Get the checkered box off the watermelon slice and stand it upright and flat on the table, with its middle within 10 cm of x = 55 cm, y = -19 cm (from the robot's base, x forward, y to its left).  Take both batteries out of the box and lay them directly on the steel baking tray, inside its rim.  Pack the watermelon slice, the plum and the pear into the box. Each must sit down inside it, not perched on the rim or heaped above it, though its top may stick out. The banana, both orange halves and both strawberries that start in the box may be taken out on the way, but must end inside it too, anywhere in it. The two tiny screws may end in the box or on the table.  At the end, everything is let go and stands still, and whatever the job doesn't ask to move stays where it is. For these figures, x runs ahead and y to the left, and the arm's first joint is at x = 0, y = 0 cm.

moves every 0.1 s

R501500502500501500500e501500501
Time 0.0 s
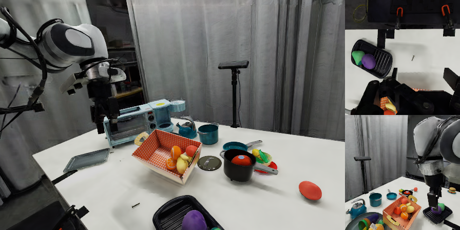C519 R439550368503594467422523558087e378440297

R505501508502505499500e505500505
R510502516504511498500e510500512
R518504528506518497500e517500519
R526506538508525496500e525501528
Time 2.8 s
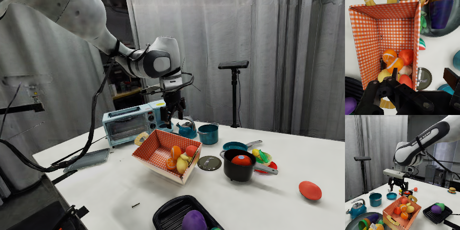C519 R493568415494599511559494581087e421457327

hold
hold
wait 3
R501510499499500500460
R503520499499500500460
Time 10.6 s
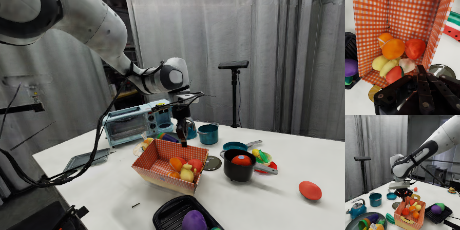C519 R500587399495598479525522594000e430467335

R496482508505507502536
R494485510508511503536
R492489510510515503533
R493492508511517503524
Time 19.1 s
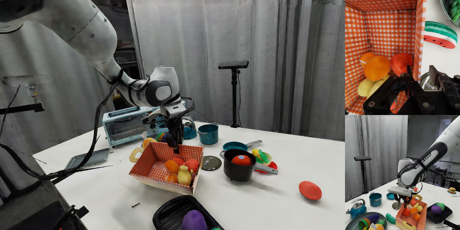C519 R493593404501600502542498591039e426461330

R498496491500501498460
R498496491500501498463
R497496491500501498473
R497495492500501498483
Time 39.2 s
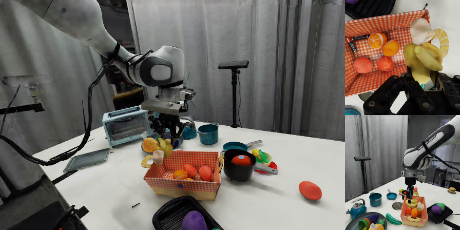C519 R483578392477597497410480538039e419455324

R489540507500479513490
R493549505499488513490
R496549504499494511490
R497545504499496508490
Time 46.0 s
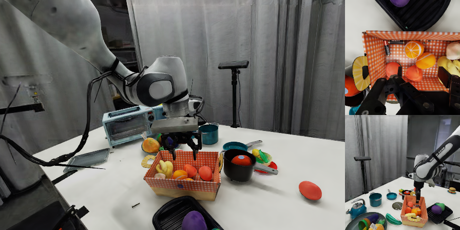C519 R498587374500600498402501522069e420453319

R498537487494480501500
R498546485494477501500
R499548487496482501500
R500546490498488500500
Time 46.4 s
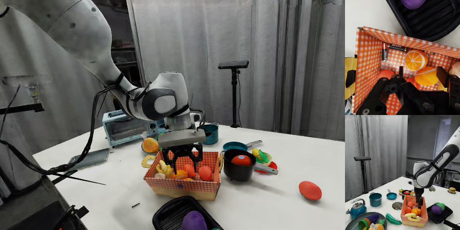C519 R497599370500600493400500502067e425457322

R501539493499494500500
R502532495500497499500
R502525497
R503520498
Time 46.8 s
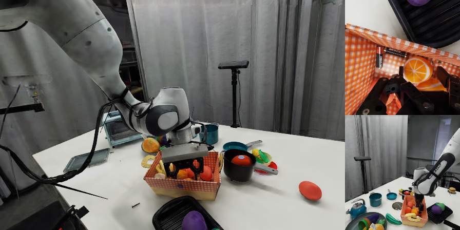C519 R497609369500600492400500498067e430461324

R503513498
R502509498
R502506498
R501504498
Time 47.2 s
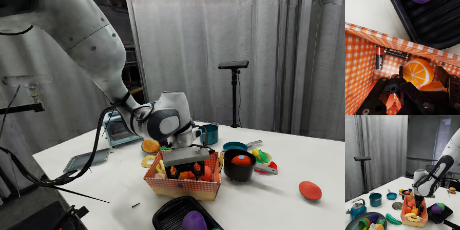C519 R497612369500600493400500498067e432463325

R501502498499500499460
R500502498499500499460
R500502498499500500460
R496503498499501500460
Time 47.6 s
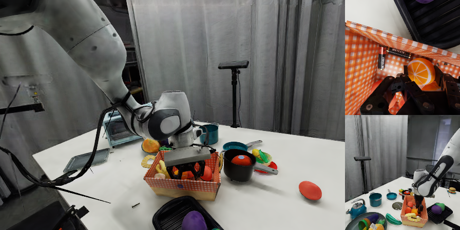C519 R499612369501600493400501497051e432463325

R496503498499501501460
R496503498499501501460
R496503498499501501460
R496503498
R496503498
R496503498
R496504498
R496504498
R496504498
R496504498
R496504498
R496504498
R496504498
R496504498
R496504498
R497493496
R498482495
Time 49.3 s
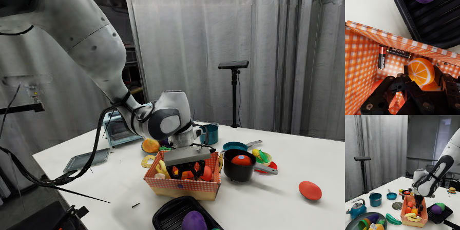C519 R499611369501600493400501497049e432463324

R498468496
R498455497500501500460
R493449508501503500460
R487447519502505501460
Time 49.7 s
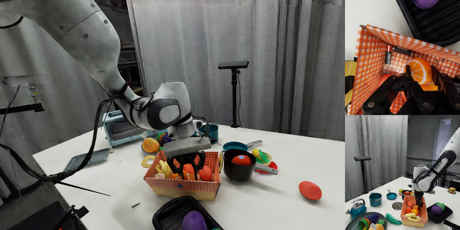C519 R500604369503600492400503498042e429460323

R479459535503510502460
R474473546504514502490
R473485553505516502463
R473493555505517502474
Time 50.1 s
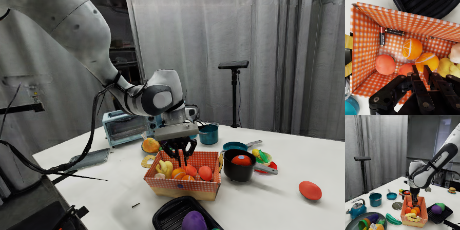C519 R495595383503600496400503508014e424457324

R479505543504514502481
R500500500500500500491
R500500500500500500500
R504497496
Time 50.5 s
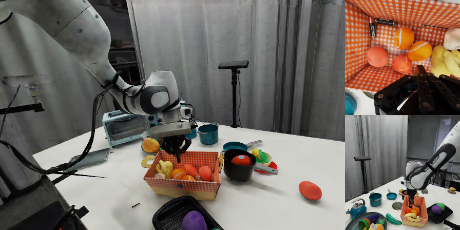C519 R492596387503600496401503512000e424457326

R501496501
R499496502
R499496502
R501497491500502500500
R502497480500504500500
R504498467500507501500
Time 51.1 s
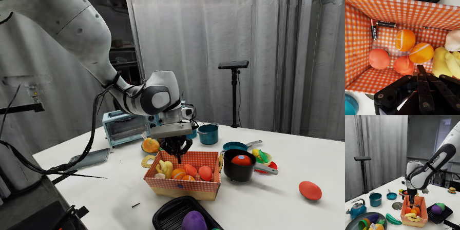C519 R493596385502600496401503514000e424457325

R504499456500508502500
R503498451500509502500
R500497451500509502500
R497500461501507502500
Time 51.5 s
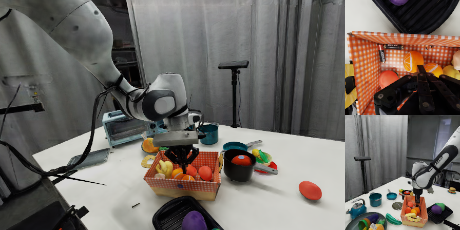C519 R497598373500600494402502521000e425457322

R495503471502506501500
R493509482502504501500
R493513489502503501500
R493515495
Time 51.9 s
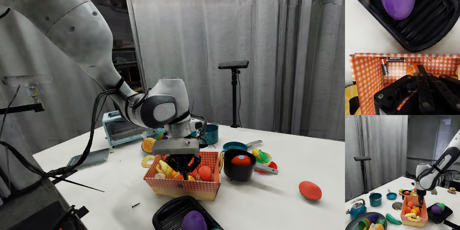C519 R497602366500600493403501525000e426457320

R495518497
R497515499
R498511500
R499506503
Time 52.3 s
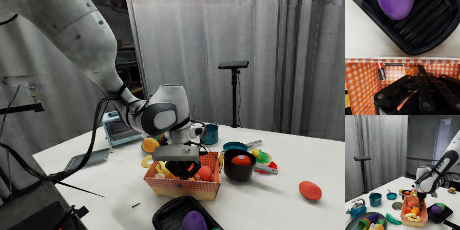C519 R496606365499600494403501525000e428459321

R501503506
R502501508
R503501511
R503501510
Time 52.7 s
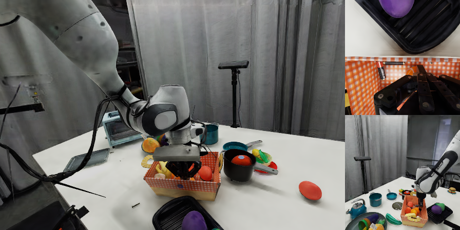C519 R497606366499600494403501525000e429459321

R502501509
R509496502501501500500
R516491496501502499500
R524489495500501494522
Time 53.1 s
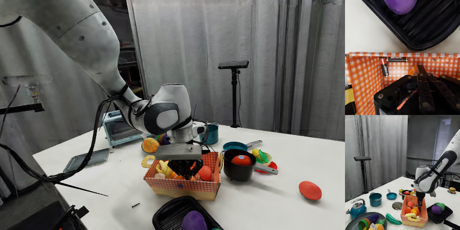C519 R499605367501600495403502525001e429460322

R529489495500501489522
R532490497499500484519
R532490499499501481510
R525492501499501484500
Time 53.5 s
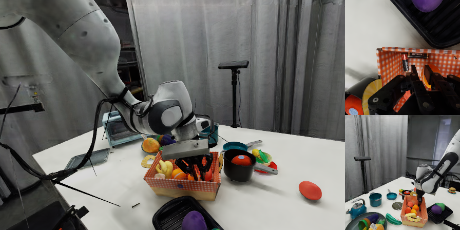C519 R510602366516598494404517524022e429460323

R518494501499502487500
R509497500500502492500
R504498499500502495500
R500499499501502498500
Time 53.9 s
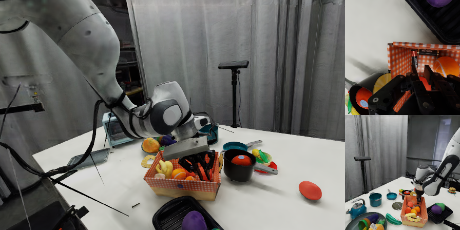C519 R514602366524597493406525523022e428460326

R499499498
R498499498
R498499498
R498499498
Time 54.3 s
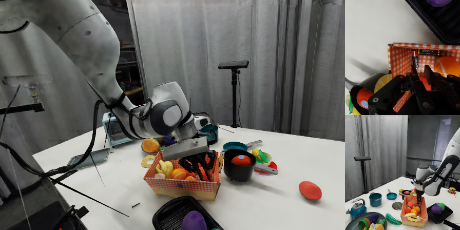C519 R514602366525597494407526525022e428460326

R498499499
R498498500
R498498500
R499498500
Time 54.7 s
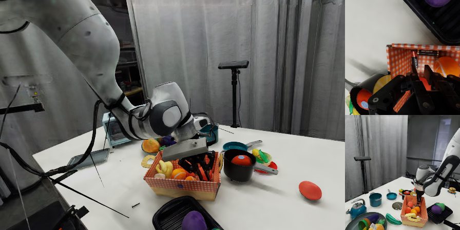C519 R514602366525597494407526525022e427460326

R499497499
R499497499
R499497499
R499498499
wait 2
